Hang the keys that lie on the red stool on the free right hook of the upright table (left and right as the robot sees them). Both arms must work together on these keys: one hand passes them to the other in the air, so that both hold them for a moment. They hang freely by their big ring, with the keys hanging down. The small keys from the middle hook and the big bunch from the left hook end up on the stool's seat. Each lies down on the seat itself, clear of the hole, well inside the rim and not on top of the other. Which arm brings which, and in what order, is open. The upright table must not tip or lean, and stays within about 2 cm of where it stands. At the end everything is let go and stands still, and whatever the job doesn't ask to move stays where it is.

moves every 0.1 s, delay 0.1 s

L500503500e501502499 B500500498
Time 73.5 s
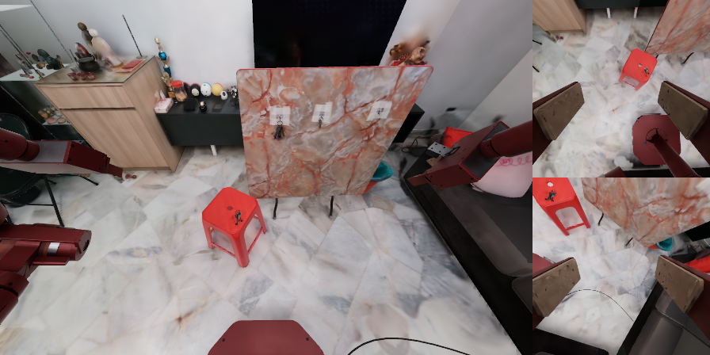C549 R604587329498590544577473558074e645578279 L397585326500588547600499500074e374588282 E500549

L501513501499498499500e502510495
L504527503497495498500e504519491
L505541503495493498500e507528485
L506554501493491498500e509536479
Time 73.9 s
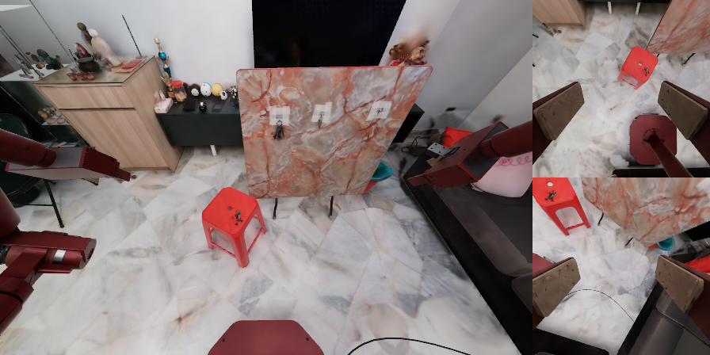C549 R604587329498590544577473558074e645578279 L399593327500590544600497506074e376594279 E500549

L506564497493489499500e511541472
L506575492493488500500e513546464
L505582485492488501500e514548457
L504585476492488503500e516546450
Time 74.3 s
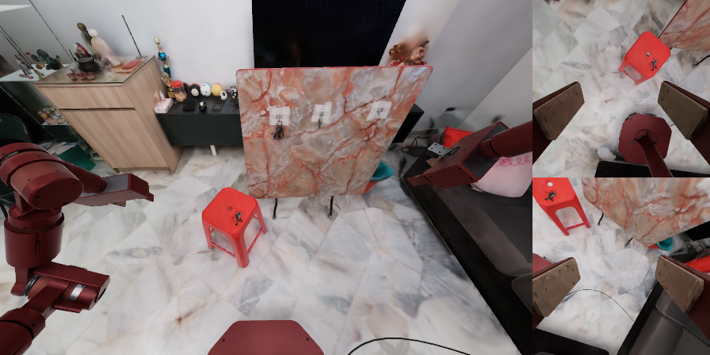C549 R604587329498590544577473558074e645578279 L402622326494594534597497523074e381611266 E500549

L503587467493489505500e517544443
L502584459493490506500e516538437
L502581450493492507500e517532433
L503575443494495508500e517526430
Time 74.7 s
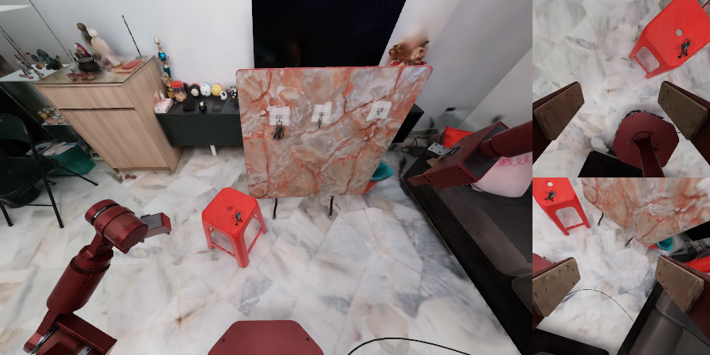C549 R604587329498590544577473558074e645578279 L404658311483596522592508539074e389628243 E500549

L503566439495496509500e516519430
L504555439496498508500e515511434
L505545441496500507500e514505438
L505536444497501507500e513500444
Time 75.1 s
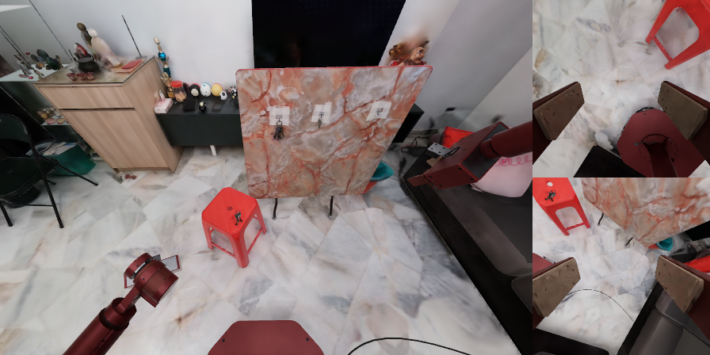C549 R604587329498590544577473558074e645578279 L406685287470594514588522542074e396635215 E500549

L505527451498502506500e511497451
L505520458498502504500e508495460
L504512471499501503500e506495473
L502507482e503497484
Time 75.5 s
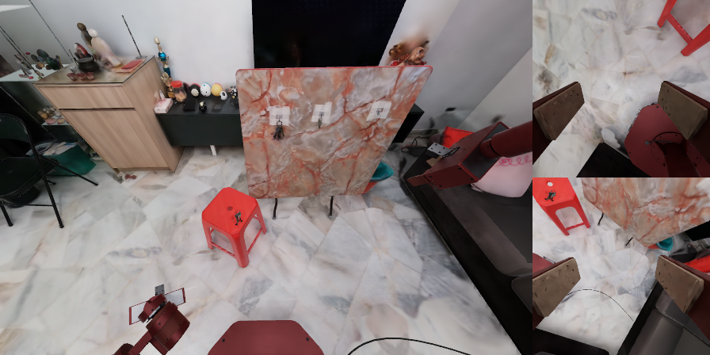C549 R604587329498590544577473558074e645578279 L409696267463592512587530540074e401635196 E500549

L500502493e501499493
L498500499
hold
hold
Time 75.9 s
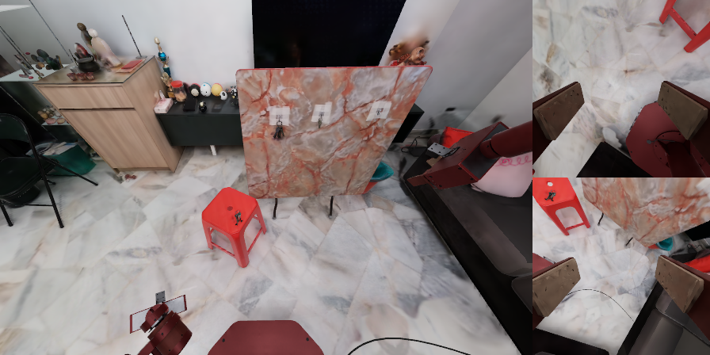C549 R604587329498590544577473558074e645579279 L409697264462592512587531539074e402634193 E500549

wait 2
R496504500499498501500e498503500
R483516499496494504500e493512500
R467533496491489508500e487524498
R452546492488484513500e481536495
R438556485485481518500e475547490
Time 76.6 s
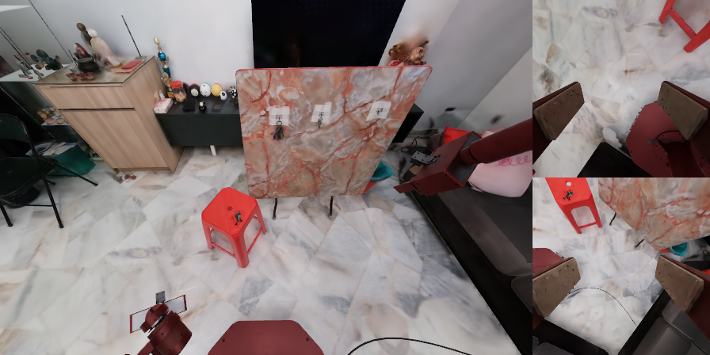C549 R595597328485592535571485569074e641586277 L409697264462592512587531539074e402634192 E500549

R429560476483480522500e470553483
R422560467483481527500e466557474
R417557459482485532500e462560464
R418550455481489535500e460558455
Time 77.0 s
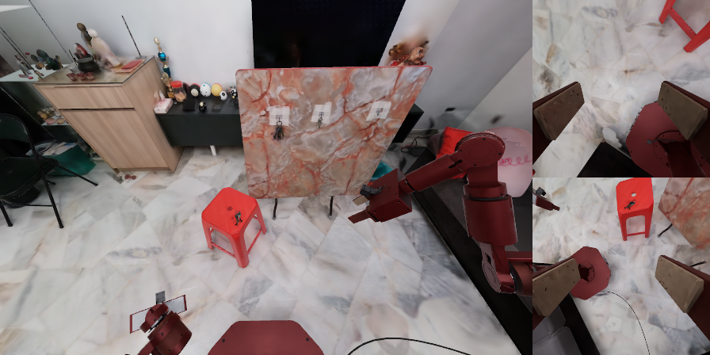C549 R563623316447584503546526585074e628608268 L409697265462592512587531539074e402634192 E500549

R423542455481494535500e459552448
R429534456481500535500e457545442
R437527460482506533500e458537437
R447523466483510530500e461528437
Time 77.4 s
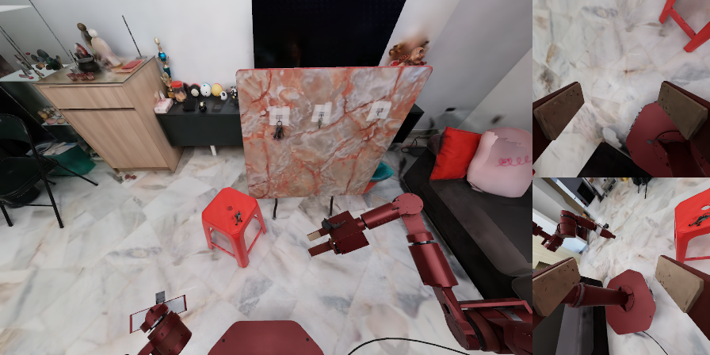C549 R531640298412544481516564575074e611629246 L409697264462592512587531539074e402634192 E500549

R458521473484512525500e465518443
R467520478484513520500e468512448
R476517484488512514500e475506458
R484513489491510509500e482502469
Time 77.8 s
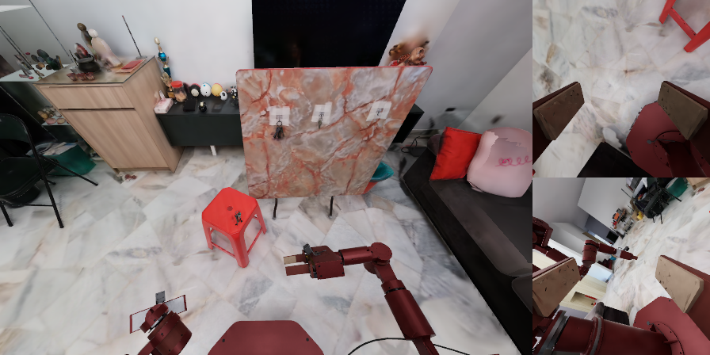C549 R514649287401508492502583556074e597637224 L409697264462592512587531539074e402634192 E500549

R491508493494506506500e489501481
R497504497498502502500e496500494
hold
hold
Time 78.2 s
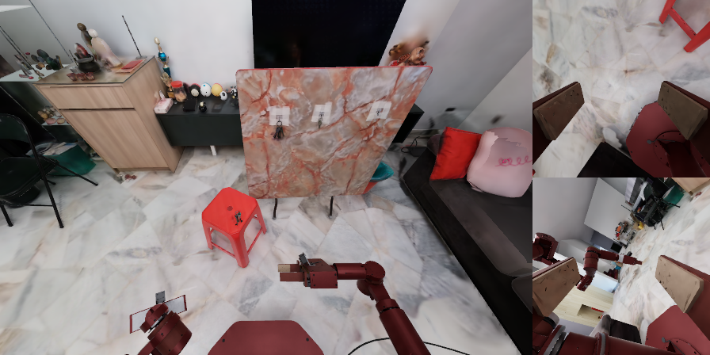C549 R511652284400500499500587550074e593637216 L409697264462592512587531539074e402634193 E500549

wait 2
B505498499
B509496497
B513493495
B516492494
B517491494
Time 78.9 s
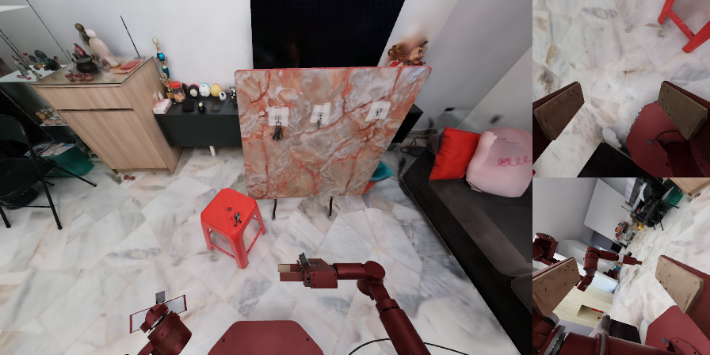C549 R511652284400500499500587550074e593637216 L410697265462592512587531539074e403634193 E500549

B518492494
B518492494
B518492494
B518492494
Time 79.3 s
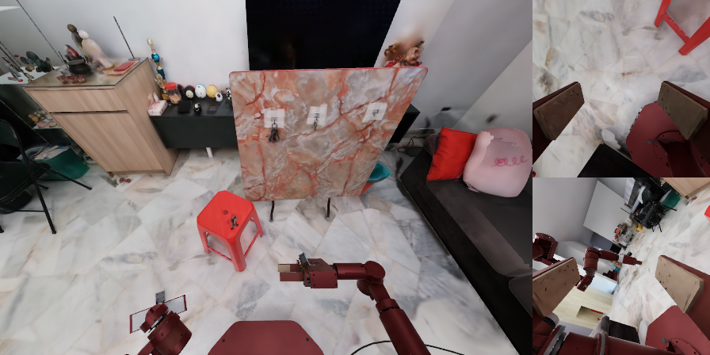C549 R512654287400500499500587550074e593639219 L410699268462592512587531539074e403636196 E500549

B518491494
B517491494
B517491494
B517492493
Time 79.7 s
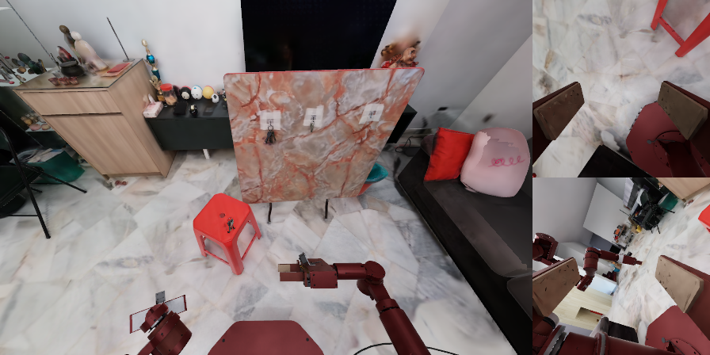C549 R511657286400500499500587550074e593642218 L410702266462592512587531539074e403639194 E500549

B518492493
B518492493
B518492494
B518491494
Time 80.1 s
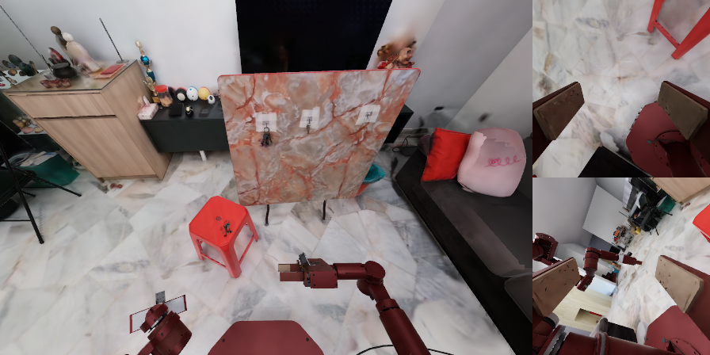C549 R508651287400500500500587550074e589636218 L406696269462592512587531538074e399633197 E500549

B517491494
B517491494
B517492494
B518492494
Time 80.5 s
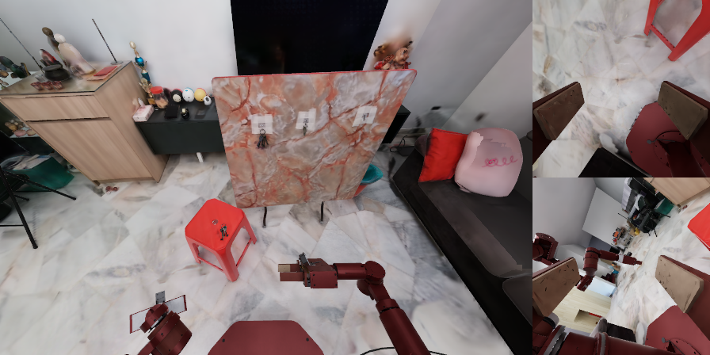C550 R511655285400500500500587550074e593640217 L410700266462592512587531539074e402637194 E500549

B518492493
B518492493
B518492494
B517492494
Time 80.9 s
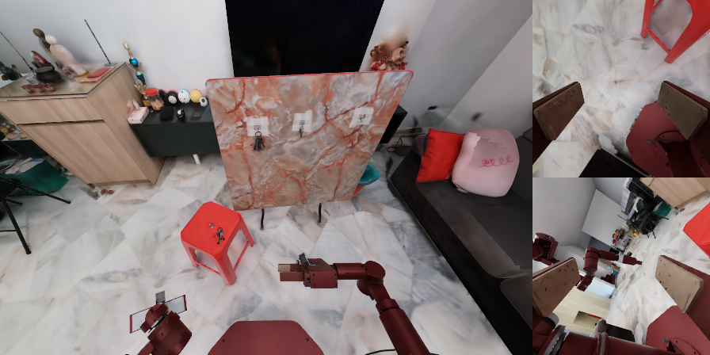C549 R510655286400500499500587550074e592640218 L409700267462592512587531539074e402637194 E500549

B517491494
B517491494
B518491494
B518492494
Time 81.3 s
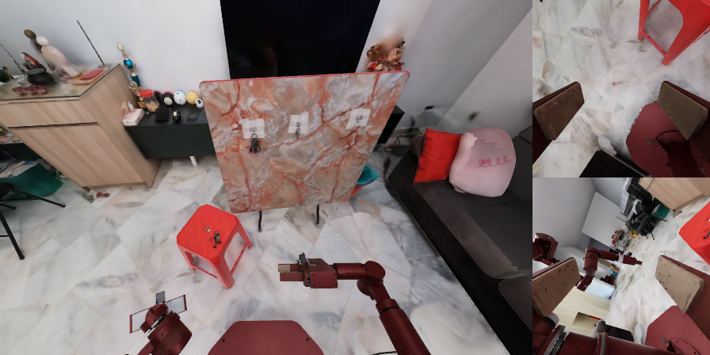C549 R507652287400500499500587550074e589637219 L406697267462592512587531539074e399634195 E500549

B518492494
B518492493
B517492493
B517492494
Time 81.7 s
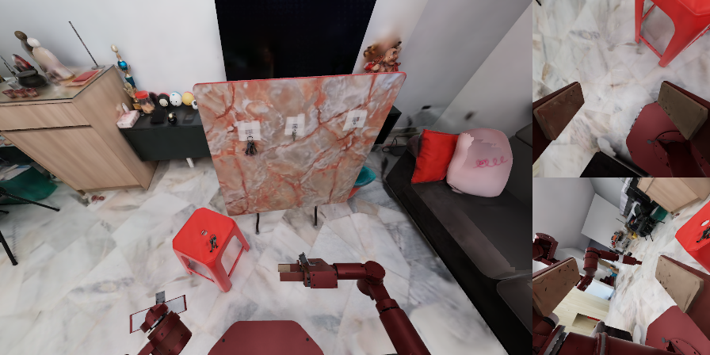C549 R508653286400500500500587550074e589638217 L406698267462592512587531538074e399635195 E500549

B517492494
B518492494
B518491494
B518491493
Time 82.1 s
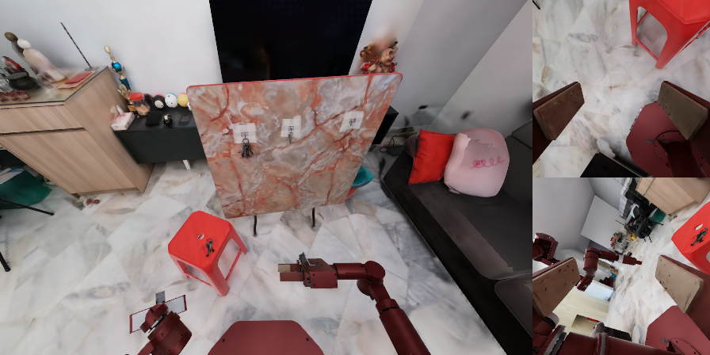C550 R510659285400500500500587550074e591644217 L409704267462592512587531538074e401641195 E500549

B518491493
B518492494
B518492494
B517492494
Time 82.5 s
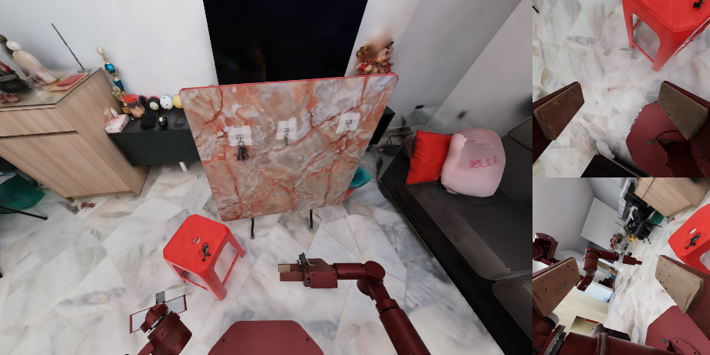C549 R511653287400500498499587550074e593638220 L410698266462592511586531540074e404635194 E500549

B517492494
B517492494
B518492493
B518492494
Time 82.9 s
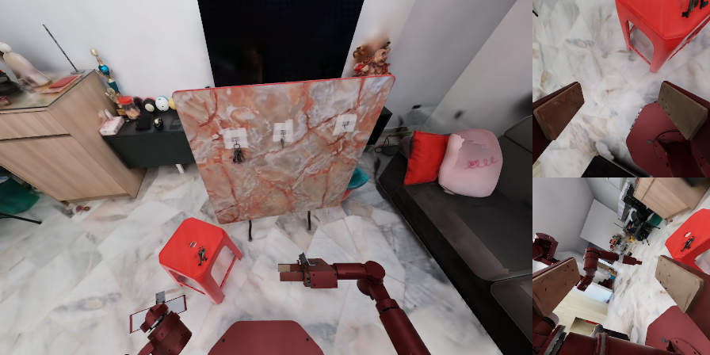C549 R512653288400500499500587550074e594638219 L411698269462592512587531539074e403635197 E500549

B518491494
B518491494
B518491493
B518492493
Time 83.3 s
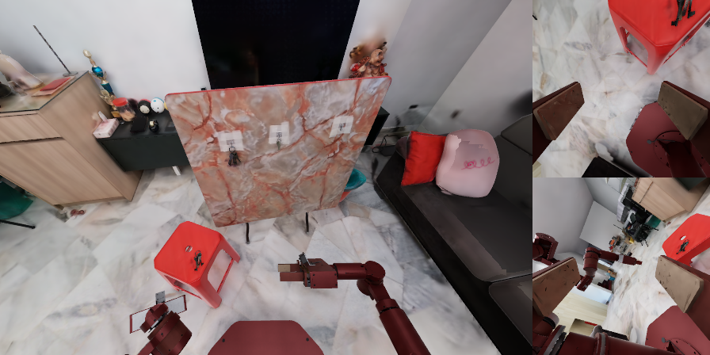C549 R507657283400500500500587550074e588643214 L405703265462592512587531538074e397639193 E500549

B517492494
B517492494
B517492494
B518492494
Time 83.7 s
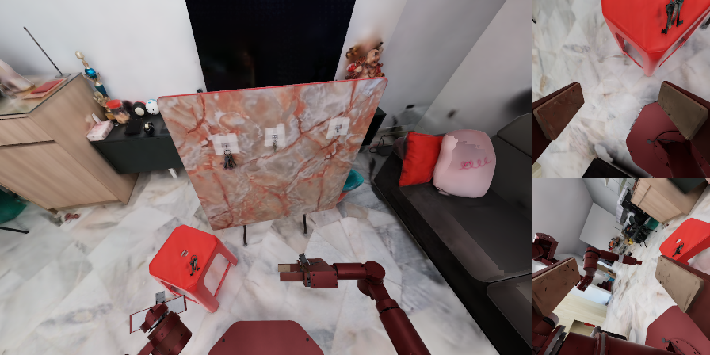C549 R511654286400500499500587550074e592639218 L409699267462592512587531539074e402636195 E500549

B518492494
B518492494
B518492493
B517492493
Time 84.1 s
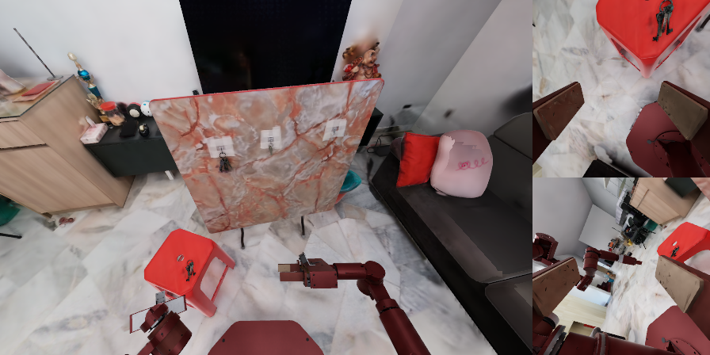C549 R511654285400500499500587550074e592640217 L409700266462592512587531539074e402636194 E500549

B517491494
B517491494
B518491494
B518492494
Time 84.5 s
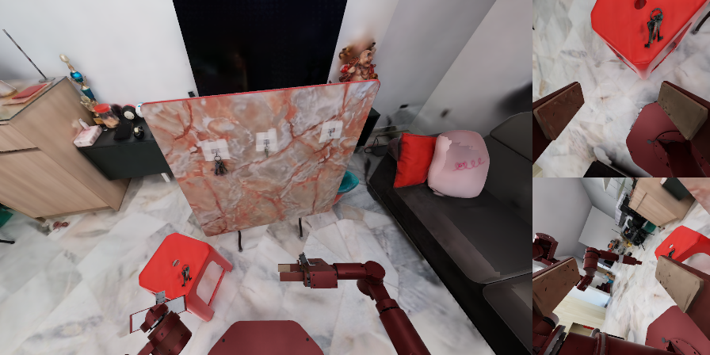C549 R509651288400500500500587550074e590636219 L408696269462592512587531539074e400633197 E500549

B518492494
B518492494
B518492494
B518492494
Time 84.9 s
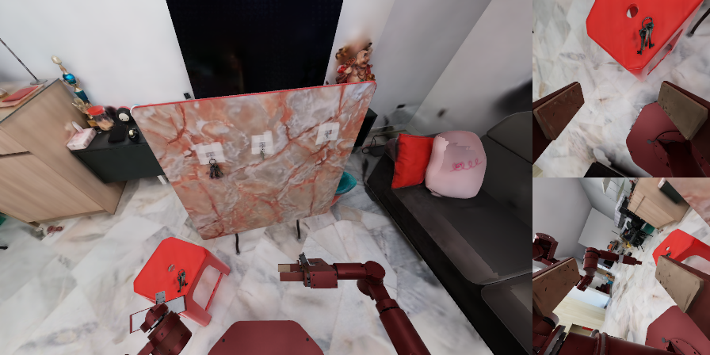C550 R512654286400500498499587550074e594640219 L411700265462592511586531540074e405637193 E500549

B517492493
B517492493
B517492494
B518492494
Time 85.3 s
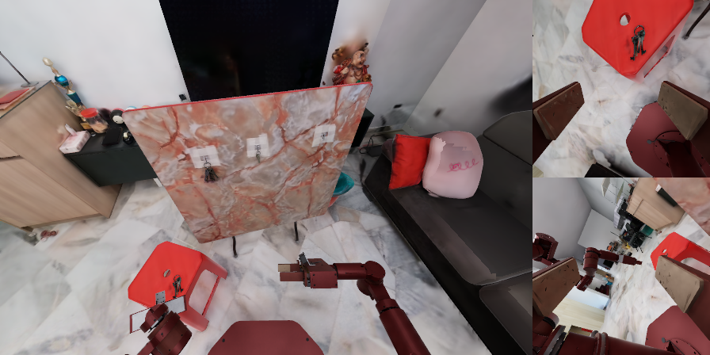C549 R508653288400500499500587550074e590638220 L407698269462592512587531539074e400635197 E500549

B518492494
B518492494
B518492494
B517492493
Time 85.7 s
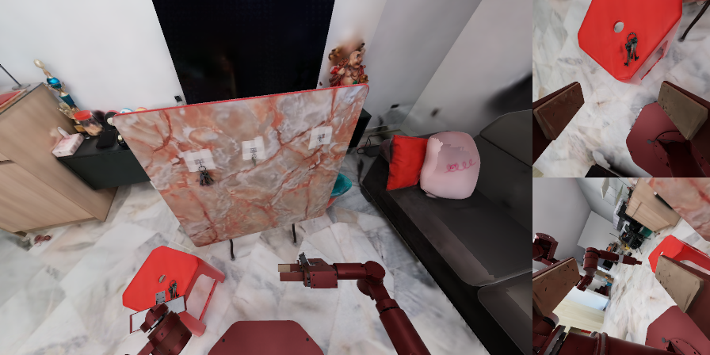C549 R510657287400500499500587550074e592643219 L409703268462592512587531539074e402640196 E500549

B517492493
B517492494
B518492494
B518491494
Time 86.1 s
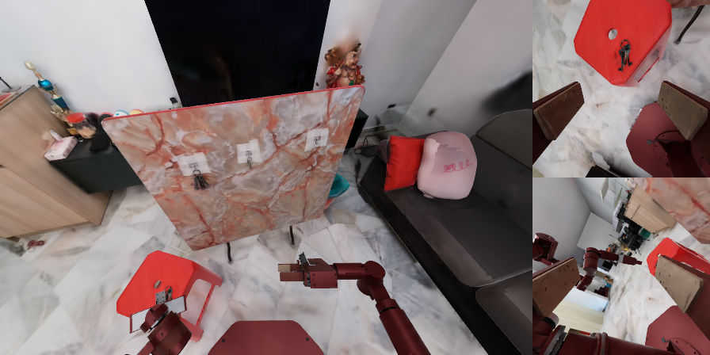C549 R508653288400500499500587550074e589638219 L406698269462592512587531539074e399635197 E500549

B518491494
B518491494
B518492494
B518492494
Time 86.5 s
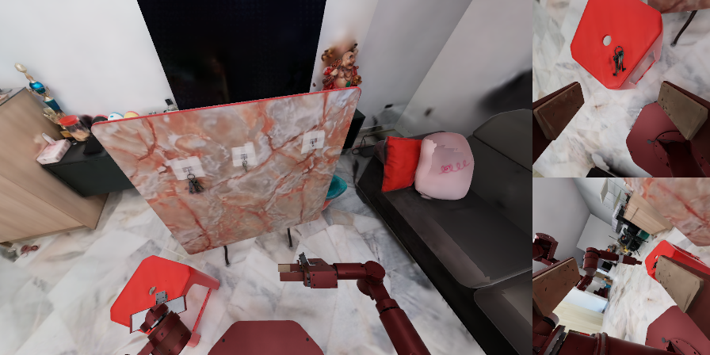C549 R515650287400500500500587550074e597635219 L414695268462592512587531538074e406632197 E500549

B518492493
B517492493
B513494495
B508496497
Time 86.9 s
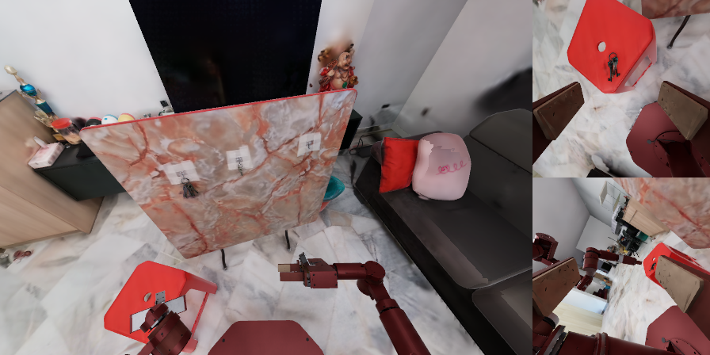C549 R510654289400500500500587550074e591640221 L408700271462592512587531538074e400637198 E500549

hold
hold
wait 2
L499505500498502499500e498500501
L494521499495504496500e491500502
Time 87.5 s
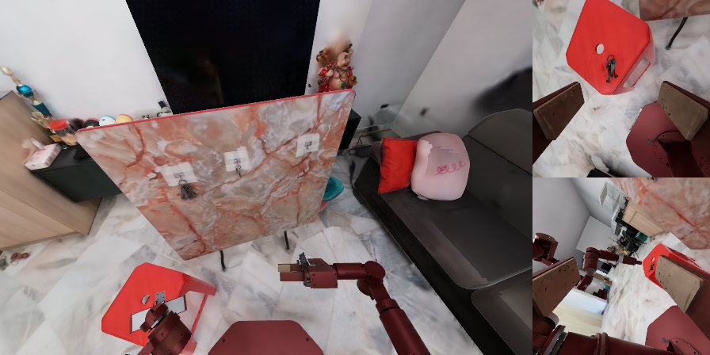C549 R511654287400500499500587550074e593640219 L410700267463592512587531538074e402637196 E500549

L487540496492505493500e483500503
L480552494491505490500e477499504
L474556493491502486500e472498505
L470553493493498485500e471497506
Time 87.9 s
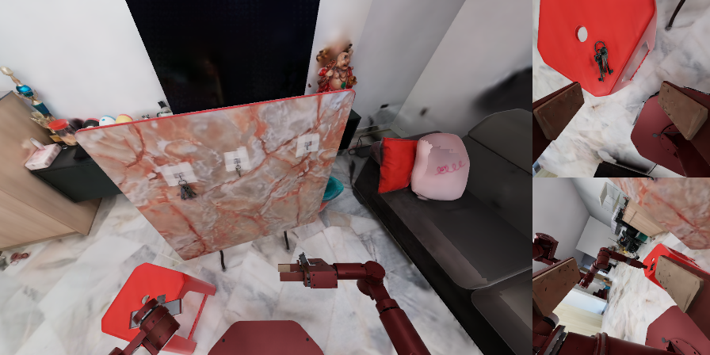C549 R511654287400500499500587550074e593640219 L404718265476597502593523528074e395636197 E500549

L468544496497496485500e473496505
L471533500500494486500e476496503
L475523502502493490500e481496503
L483512503502495495500e489498502
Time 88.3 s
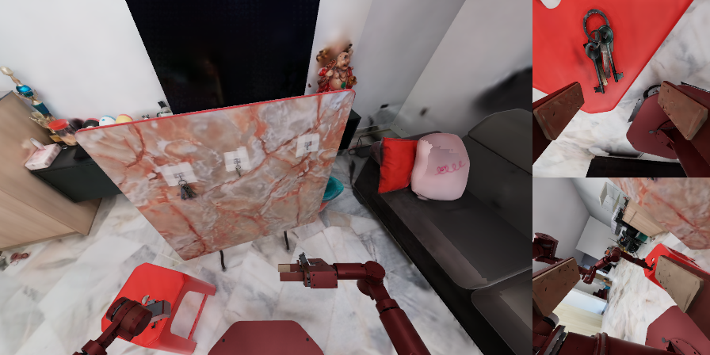C549 R511654287400500499500587550074e593640219 L391736263497600498594504534074e384635198 E500549

L494503502e496499502
hold
hold
hold
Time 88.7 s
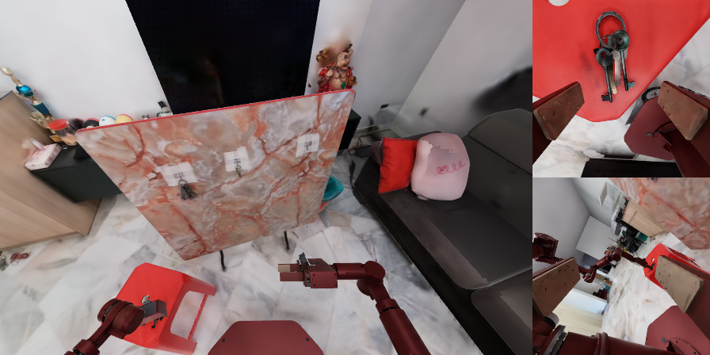C549 R511654287400500499500587550074e593640219 L388738264499600499593501537074e381634199 E500549

hold
L500501501500500499484
L500502501500500499484
L499502501500499500495
L499503501
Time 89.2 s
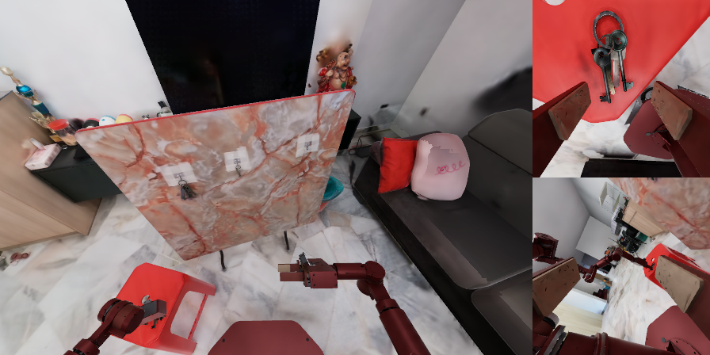C549 R511654287400500499500587550074e593640219 L388738264500600499593500537060e381634199 E500549

L500503501
L500502501
L500502501
L500502500
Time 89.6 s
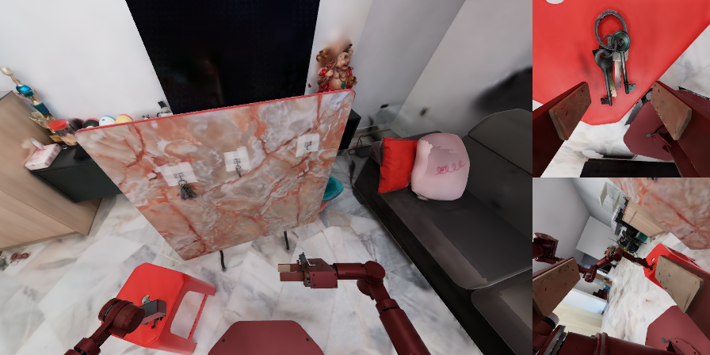C549 R511654287400500499500587550074e593640219 L387739264500600499593501538060e382635200 E500549

L500502500
L500502501
L500502501
L500503500
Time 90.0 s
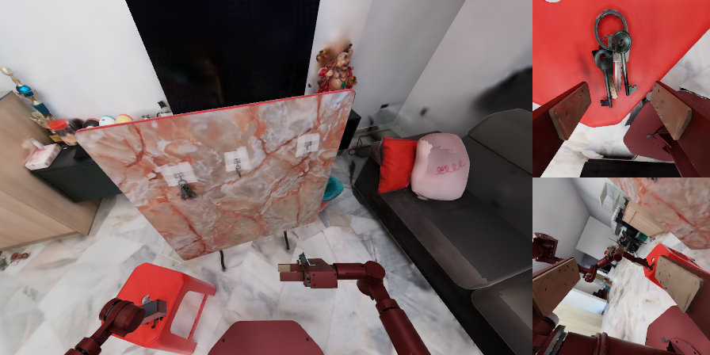C549 R511654287400500499500587550074e593640219 L387740264500600499593501538060e382635200 E500549

L500503501
L500502501
L500502501
hold
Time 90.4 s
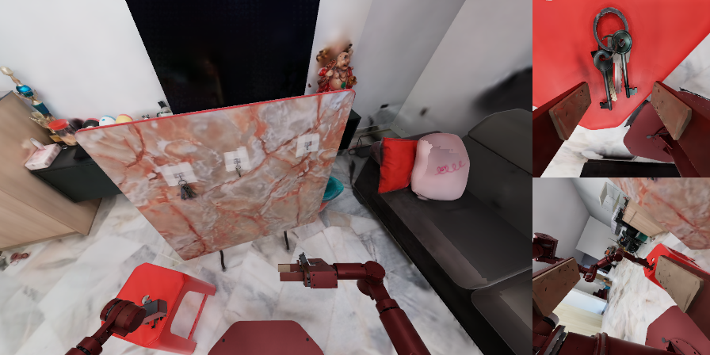C549 R511654287400500499500587550074e593640219 L387741264500600499593501538060e382635201 E500549

L500501500
L500502501
L500503501
L500502500
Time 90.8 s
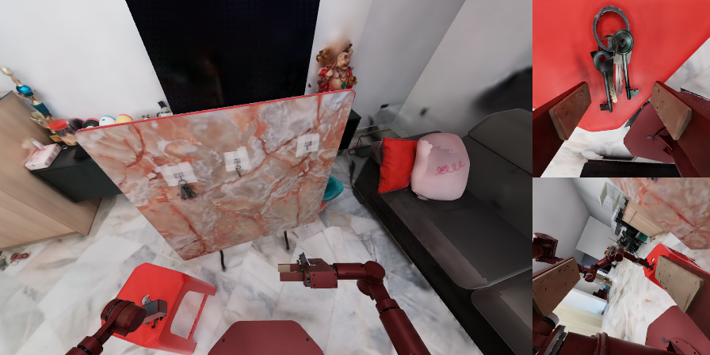C549 R511654287400500499500587550074e593640219 L387742264500600499593501538060e382635201 E500549

L500502500
L500502501
L500502501
L500502500
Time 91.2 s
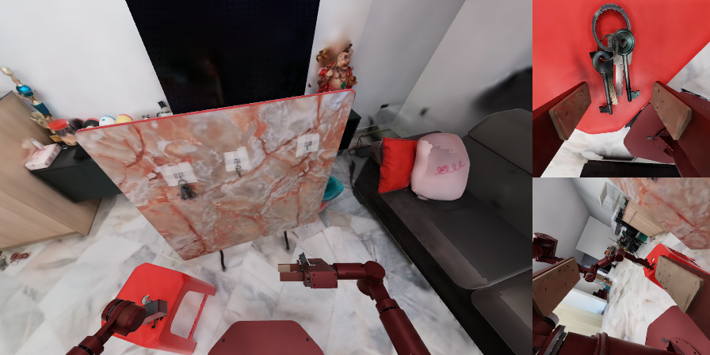C549 R511654287400500499500587550074e593640219 L387743264500600499593501538060e382635201 E500549

L501502500
L501503500
hold
L500501501
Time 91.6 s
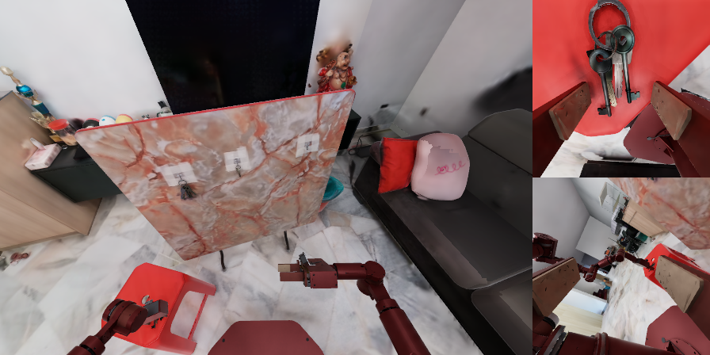C549 R511654287400500499500587550074e593640219 L387744264500600499593501538060e383635202 E500549

L500502501
hold
hold
L500501500
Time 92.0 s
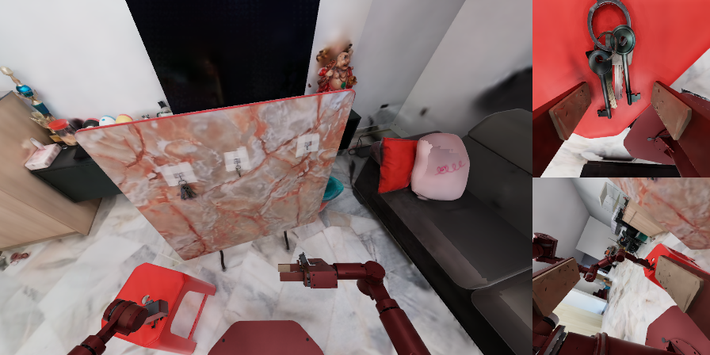C549 R511654287400500499500587550074e593640219 L387745264500600499593501538060e383635202 E500549

L500502500
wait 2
L500501500
L500502500
hold
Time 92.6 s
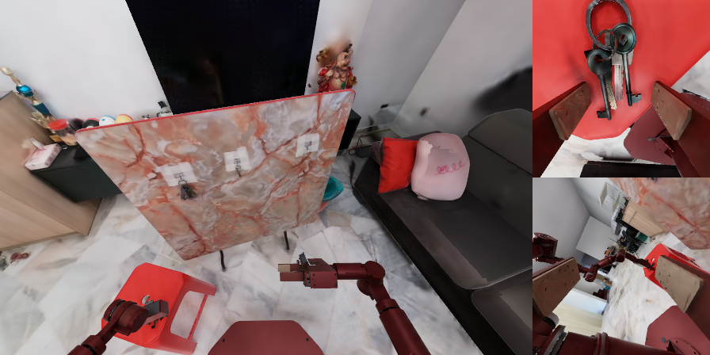C549 R511654287400500499500587550074e593640219 L387745264500600499593501538060e383635202 E500549

hold
L500501501
hold
hold
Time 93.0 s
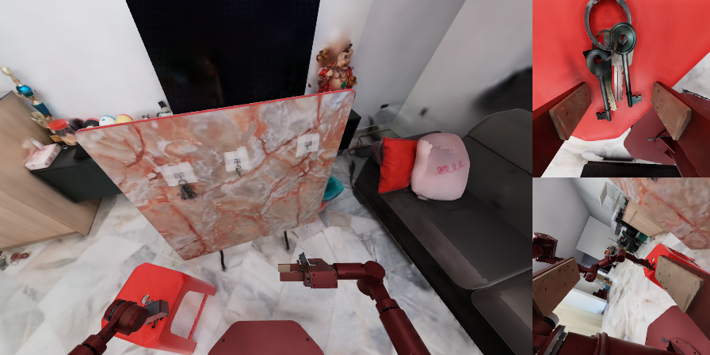C549 R511654287400500499500587550074e593640219 L387745264500600499593501537059e383635203 E500549

L500500500
L500498500
hold
hold
hold
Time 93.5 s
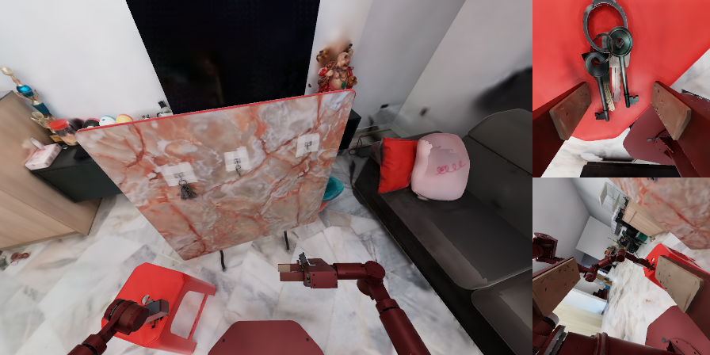C549 R511654287400500499500587550074e593640219 L387745265500600499593500538059e383635203 E500549

hold
L500500500500500500465
L500500500500500500465
L500500500500500500485
L500500500500500500486
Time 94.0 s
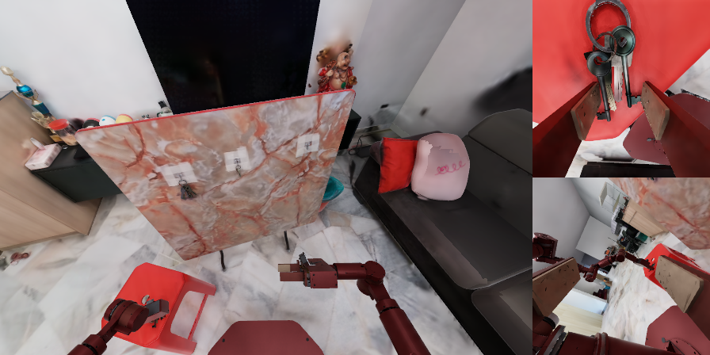C549 R511654287400500499500587550074e593640219 L387745265500600499593500538039e383635202 E500549

L500500500500500500486
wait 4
L500485501
L500470501
L501465501
L501465499
L506463500500500501490
